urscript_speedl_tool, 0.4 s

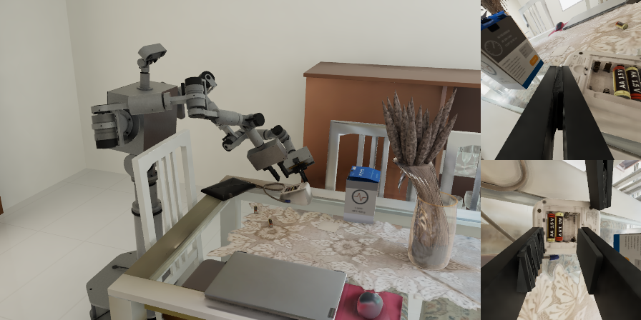R 173 723 1793, 53 82 19, 83 -48 -28, 33. L 274 749 1829, 19 29 -94, -90 43 -5, 0. Camera 836, 0 34 94, 100 0 0

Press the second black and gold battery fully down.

speedl(in_tool([0.006, 0.002, 0.105, 0.04, -0.03, 0.03]), a=5) # right
rq_move(141) # right
speedl(in_tool([-0.001, -0.001, 0.001, 0.00, 0.00, 0.00]), a=5) # left
rq_move(255) # left
